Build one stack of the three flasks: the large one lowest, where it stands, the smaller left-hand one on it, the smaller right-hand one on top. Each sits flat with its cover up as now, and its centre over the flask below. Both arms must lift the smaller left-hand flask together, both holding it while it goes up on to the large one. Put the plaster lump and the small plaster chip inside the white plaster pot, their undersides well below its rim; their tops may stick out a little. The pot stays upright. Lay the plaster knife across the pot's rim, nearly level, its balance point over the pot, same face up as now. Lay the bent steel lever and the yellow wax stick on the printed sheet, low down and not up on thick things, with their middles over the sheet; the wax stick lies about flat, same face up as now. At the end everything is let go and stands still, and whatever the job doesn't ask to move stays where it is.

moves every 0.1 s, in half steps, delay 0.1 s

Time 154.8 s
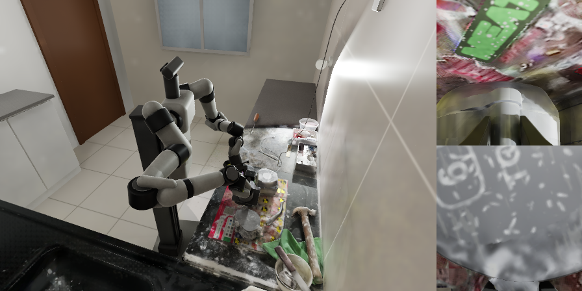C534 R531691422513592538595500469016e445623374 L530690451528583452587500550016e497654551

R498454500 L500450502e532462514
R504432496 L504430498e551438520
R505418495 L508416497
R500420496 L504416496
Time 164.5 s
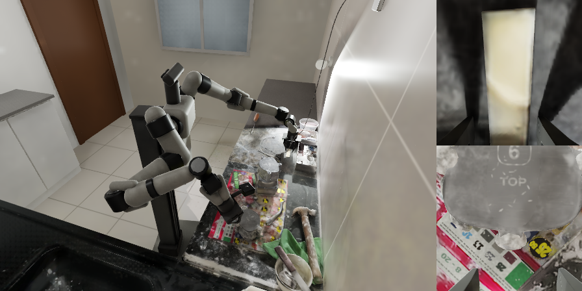C534 R516673388536591519545501411043e420641387 L609699529501600499407501537034e522621546

L496510502502500502492
L496510502500500502492
L496508502500500500492
L496508502500500500492
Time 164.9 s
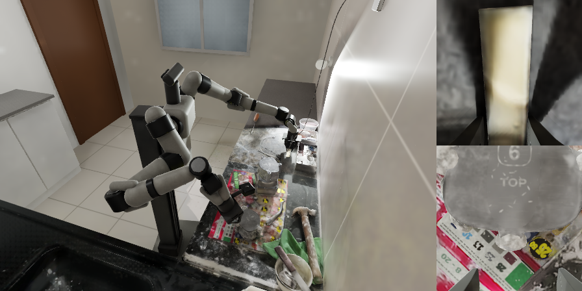C534 R516673388536591519545501411043e420641387 L609699529501600500407501537023e522622546

L494508501500500500492
L494508499500500502495
L494508501500500502495
L494508503500498502506
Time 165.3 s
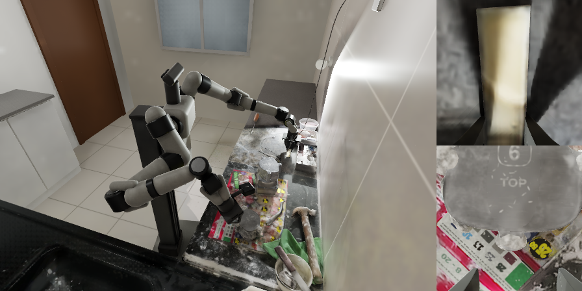C534 R516673388536591519545501411043e420641387 L609699529501600499407502537021e522622546

L494508501
L494508503
L494508503
L494508501
L494508501
L494508503
L494508503
L494508501
L494508501
L494508501
L494508501
L494508503
L496504500
L498502500
L498498498
L498494500
L488482497
L479472496
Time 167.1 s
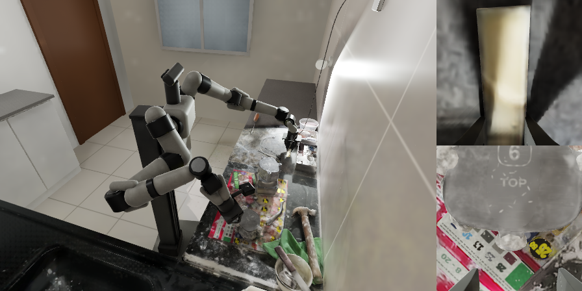C534 R516673388536591519545501411043e420641387 L608699529501600499407501537021e522621547

L459448497
L446428504
L419432515
L400450528
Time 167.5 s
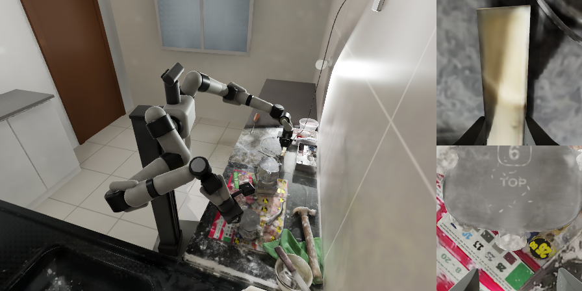C534 R516673388536591519545501411043e420641387 L598693525500600499407500538021e515616558

L380472526
L376478520
L383478481502502498500
L398476451502504498500
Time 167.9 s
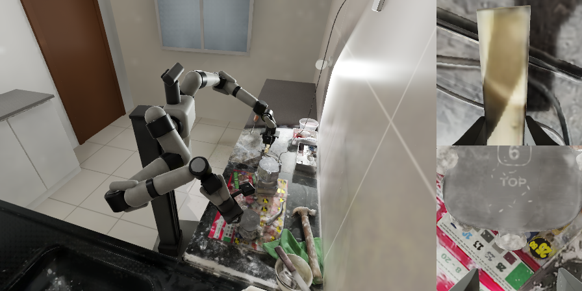C534 R516673388536591519545501411043e420641387 L573690527499600500407499537021e503605571

L416482413500506498500
L431486391500508498500
L440488382500510498500e532528476
L439490374498512498500e541536467
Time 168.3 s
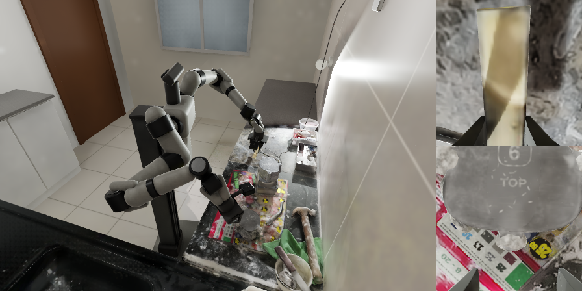C534 R516673388536591519545501411043e420641387 L555689511499600501408499540021e501603571

L436494377498510500500
L432498379500508500500
L433492375500510500500
L437488372498512498500
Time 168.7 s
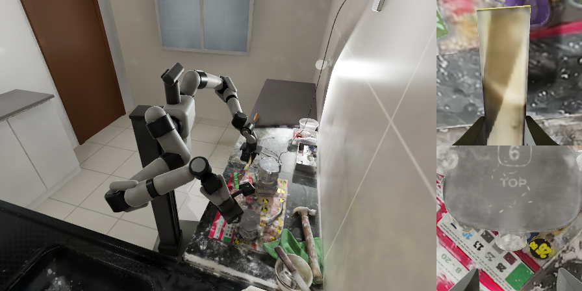C534 R516673388536591519545501411043e420641387 L542690488499600500410499544021e510611562

L443490386498510498500
L448492399500508500500
L468508435
L484522462500504498500
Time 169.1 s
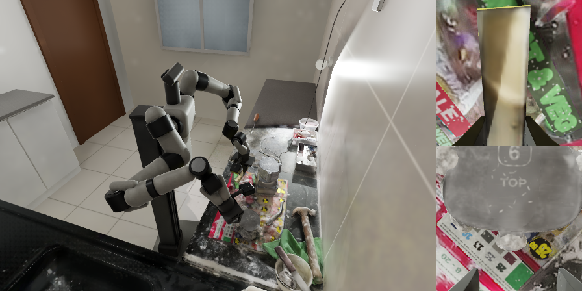C534 R516673388536591519545501411043e420641387 L531690467499600499413500550021e519617547

L497532488
L500530500
L504520500
L504516500
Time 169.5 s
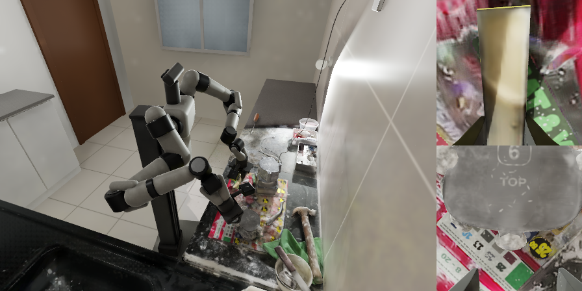C534 R516673388536591519545501411043e420641387 L529697464500600499413500550021e521622542

L504508500502500500515
L502500500500502500515
L500496500500502500510
L500496502
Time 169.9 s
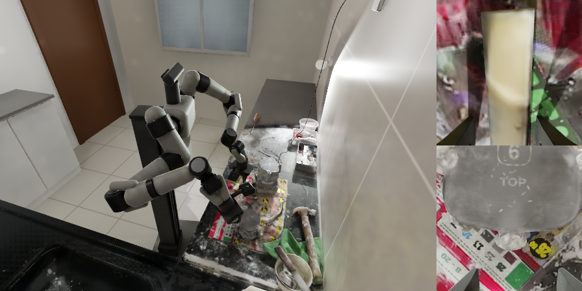C534 R516673388536591519545501411043e420641387 L530699463500600499413500550034e520623542

L500496502
L500496502
L502496502
hold
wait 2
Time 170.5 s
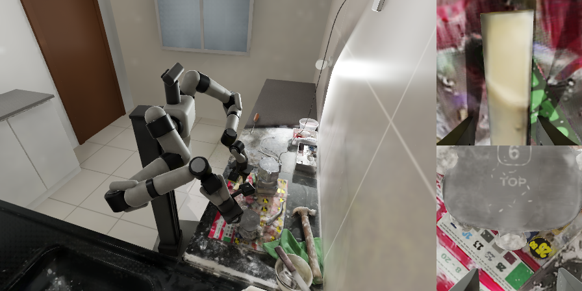C534 R516673388536591519545501411043e420641387 L530699463500600499414501550035e520623542

hold
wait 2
R496514500 L498484498
R494528501500502500500 L498472500
R496558504 L502450502
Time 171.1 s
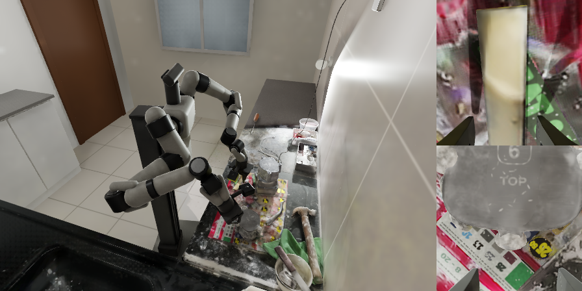C534 R516673388536591519545501411043e420643387 L529696463500600499414500552035e520622542

R499580510500504500500 L509442511
R512582515 L510450537
R522572516 L511466563
R520548516 L512480599
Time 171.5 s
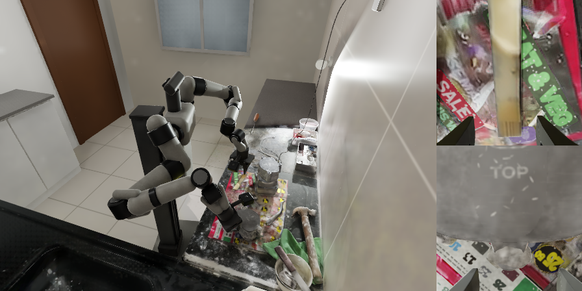C534 R516687389536592518541501409043e420650386 L530685467501600499414501552035e518616548

R515526510 L519474613
R515512506 L523474626
R513514509 L521476628e389426587
R509506507 L517480613e397426562
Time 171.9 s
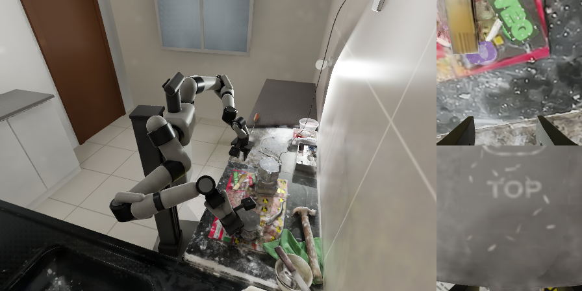C534 R519693391536592518541501409044e422652385 L532679489500600499415500553035e504608567

R507502505 L518480599502494498500
R505500505 L516486569
R505500505 L509490545
R505500505500498500460 L506496519e478478499
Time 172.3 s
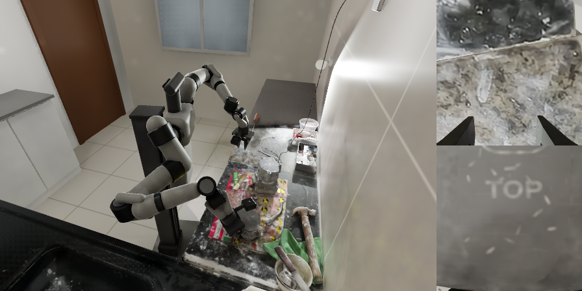C534 R519693391536592517541501409044e422652385 L535677506499600501414499551035e488597575

R504500504500498500460 L505498505e491484495
R502500502500498498470 L508498503
R502500502500498498485 L508498497
R500500502500498500485 L506500497
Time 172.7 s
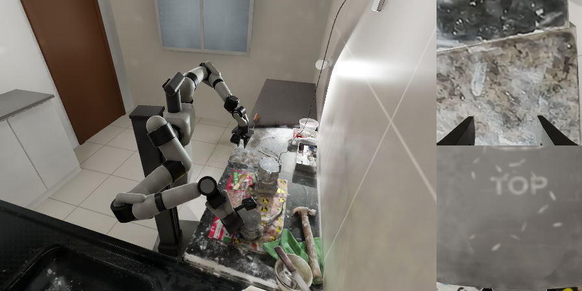C534 R519693391536592518542501409016e423652385 L534676508499600500414499550035e485594575

R500500500500500500485 L506500497
L506500499
L504502502
hold
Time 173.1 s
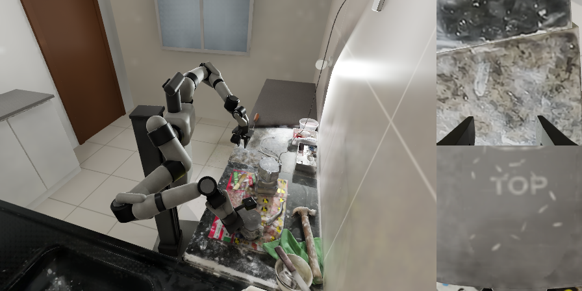C534 R520693391536592518542501409016e423651385 L535676507500600500414500551035e486594575

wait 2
R500488500
R500476500
R502446500
R508424501
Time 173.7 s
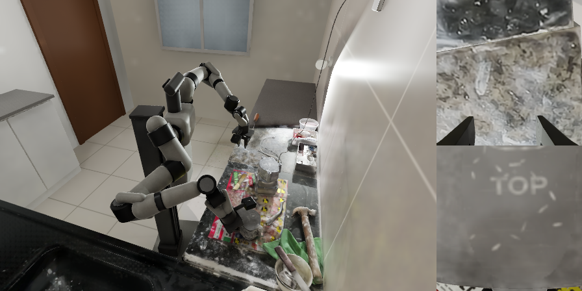C534 R518691391534592518541503409016e423651384 L535676507500600500414500551035e486594575

R519408510497492494490
R524406517500488496490
R534404532500478498490
R543402541498472496490
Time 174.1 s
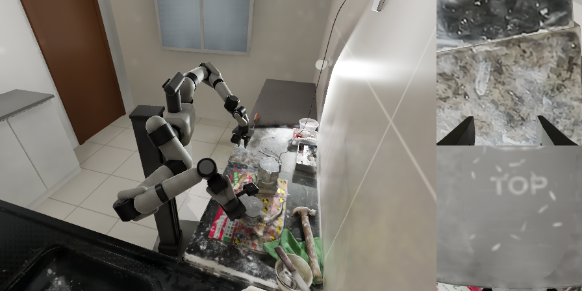C534 R520676395533592521547503412016e429645381 L535676507500600500414500551035e486595575

R548400549498468496490
R550398547497468494490
R555404554497468492490
R558412562497468494490
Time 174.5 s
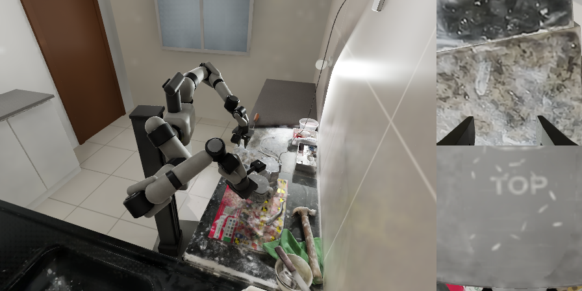C534 R528659405527592529565504425016e442633376 L535676507500600500414500551035e486595575

R557434576498472496490
R560450582497478494490
R559470590497480494490
R561482592497482494490
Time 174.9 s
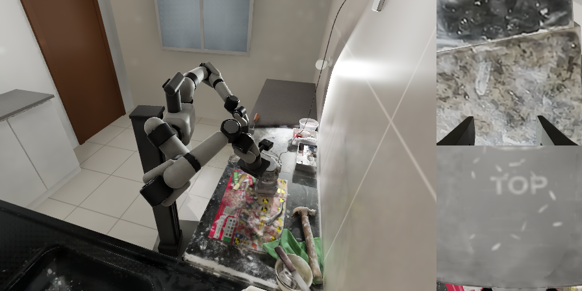C534 R539649421522592533578504438016e457620375 L535676507500600500414500551035e486595575

R557492590500484496490e577436525
R555494588500484496490e572436530
R548488569499488494490
R547482555501490490490
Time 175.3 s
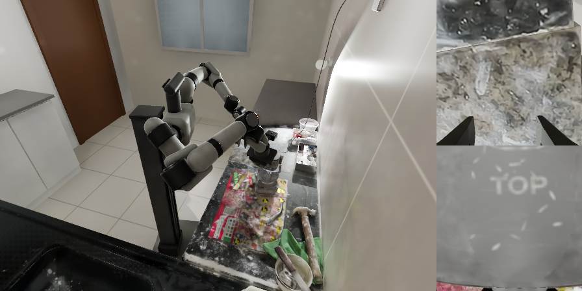C534 R548651439516592535585505447016e472609379 L535676507500600500414500551035e486595575

R528508529501496494490
R514530515e506496503
R508526503e496494496
R506512501
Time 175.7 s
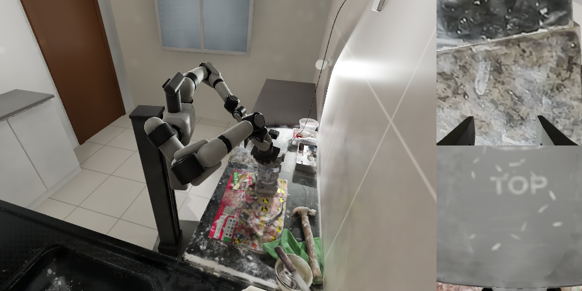C534 R551656444515592535587504450016e478607382 L535676507500600500414500550035e486595575

R514494500503500490490
R510502499501500494490
R508508499e496492498
R508510497e496488498
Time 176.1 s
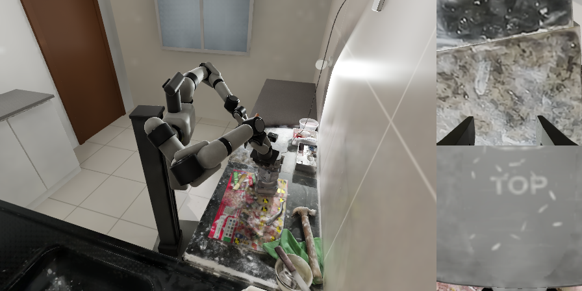C534 R552659445517592536587503451016e478607382 L535676507500600500414500550035e485595575

R504504498
R500504498
R500504498
R500504498
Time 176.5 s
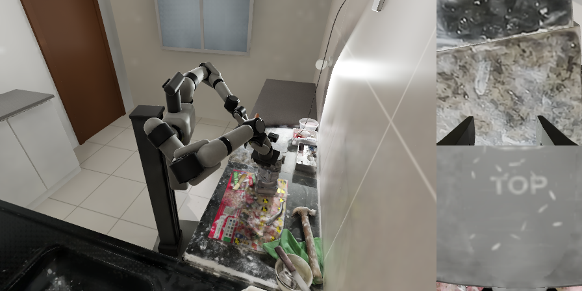C534 R553659445518592536587501451016e477606382 L535676507500600500414500550035e485595575

R500504498
hold
R500504498
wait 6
R500500498500500498518
R498500496500500500518
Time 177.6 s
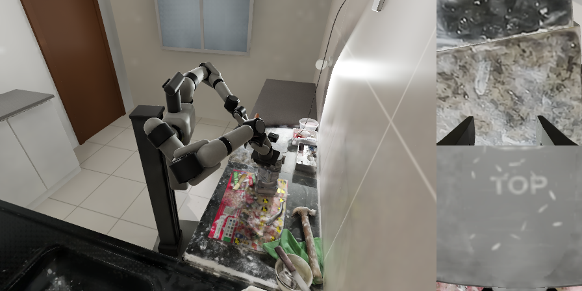C534 R553659445519591536587501451016e477606382 L535676507500600500414500550035e485595575

R493488491500500500527
R491476489500500500514
R481454478500500500508
R474440467
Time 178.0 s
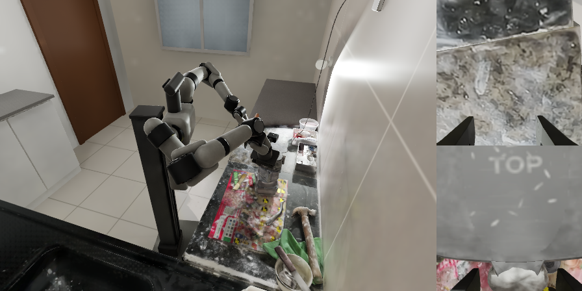C534 R551657442519592536587502450043e474606380 L535676507500600500414500550035e485595575

R451446457
R430460452
R422476455
R429480458
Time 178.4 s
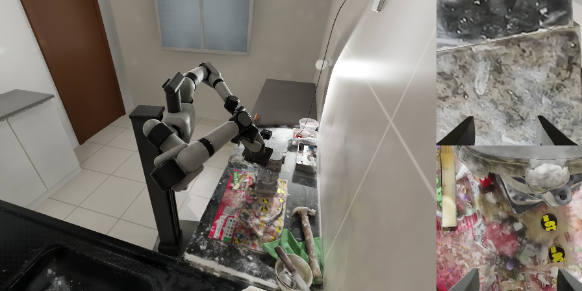C534 R540649434518592535587502450043e464609376 L535676507500600500414500550035e485595575

R448482472
R465486480
R483492492
R492494499
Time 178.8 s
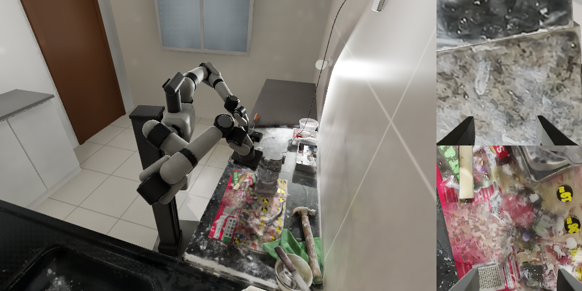C534 R531647428519591536587502450043e454618374 L535676507500600500414500550035e485595575

R496496502
R496498502
hold
hold
hold
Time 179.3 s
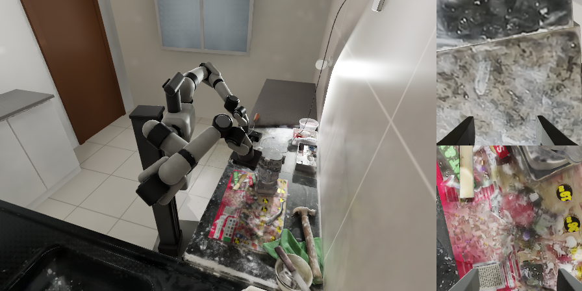C534 R531647428519591536587501450043e453619374 L535676507500600500414500550035e485595575

hold
hold
hold
hold
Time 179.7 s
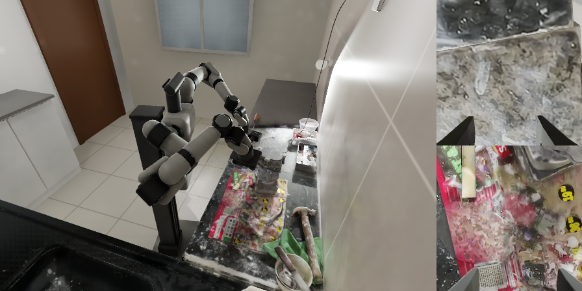C534 R530646428519591536587502450043e453619374 L535676507500600500414500550035e485595575

hold
hold
hold
hold
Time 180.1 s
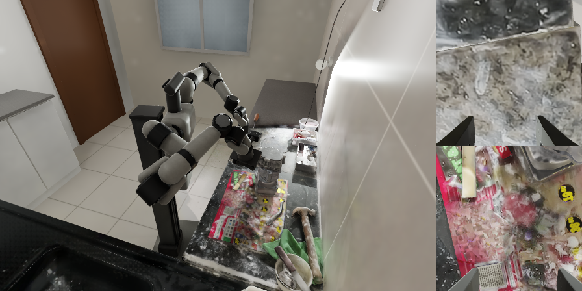C534 R530646428519591536587502450043e453619374 L535676507500600500414500550035e485595575

hold
hold
hold
hold
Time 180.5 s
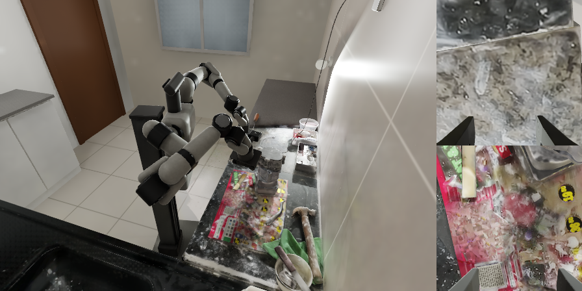C534 R530646428519591536587502450043e453619374 L535676507500600500414500550035e485595575

hold
hold
hold
hold
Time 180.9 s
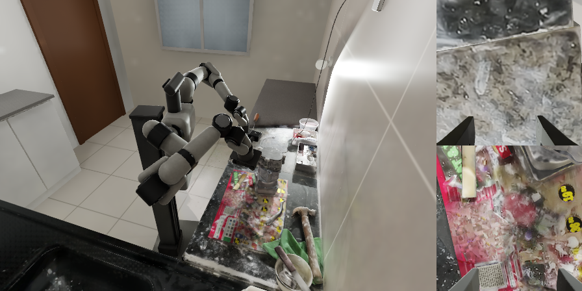C534 R530646428519591536587502450043e453619374 L535676507500600500414500550035e485595575

done
